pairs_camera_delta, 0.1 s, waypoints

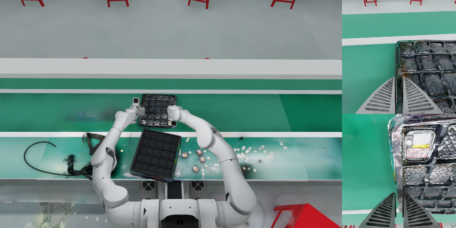R 30 -33 1549, 3 -10 99, -100 -7 3, 16. L -226 -45 1556, 4 -16 99, 100 6 -3, 14. Camera 1341, 1 -54 -84

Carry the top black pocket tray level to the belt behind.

R: position x=+1 y=+7 z=+9 rotation rx=-0.1 ry=+0.1 rz=-0.5 grip=-16 | L: position x=+1 y=+3 z=+7 rotation rx=+0.4 ry=+0.1 rz=+0.0 grip=-14
